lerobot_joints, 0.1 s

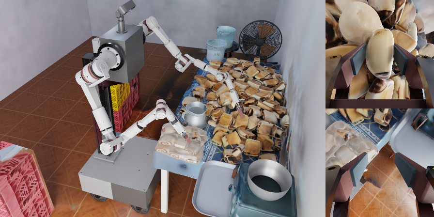R joints 125 -69 -90 -102 42 110 -24, 561 -303 272, 38 32 -87, 64 -77 0, 50. L joints -126 -78 132 -63 -38 45 -28, 840 231 126, 53 -39 -75, -9 -91 41, 47. Torso joints 630. Base. Head 0 52. Camera 824 -1520 1324, -26 78 -56, 95 32 0
{"right_j1.pos": 125.0, "right_j2.pos": -69.2, "right_j3.pos": -89.9, "right_j4.pos": -102.5, "right_j5.pos": 42.3, "right_j6.pos": 110.0, "right_j7.pos": -23.8, "right_grip.pos": 64, "left_j1.pos": -126.1, "left_j2.pos": -77.6, "left_j3.pos": 132.3, "left_j4.pos": -62.7, "left_j5.pos": -38.3, "left_j6.pos": 44.6, "left_j7.pos": -28.5, "left_grip.pos": 60, "t1.pos": 629.6, "forward.pos": 0.0, "left.pos": 0.0, "turn_left.pos": 0.0, "pan.pos": 0.0, "tilt.pos": 52.1}

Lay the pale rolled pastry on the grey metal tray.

{"right_j1.pos": 125.0, "right_j2.pos": -69.2, "right_j3.pos": -89.9, "right_j4.pos": -102.5, "right_j5.pos": 42.3, "right_j6.pos": 110.0, "right_j7.pos": -23.8, "right_grip.pos": 65, "left_j1.pos": -126.1, "left_j2.pos": -77.5, "left_j3.pos": 132.3, "left_j4.pos": -63.0, "left_j5.pos": -38.3, "left_j6.pos": 44.7, "left_j7.pos": -28.5, "left_grip.pos": 53, "t1.pos": 629.6, "forward.pos": 0.0, "left.pos": 0.0, "turn_left.pos": 0.0, "pan.pos": 0.0, "tilt.pos": 51.9}
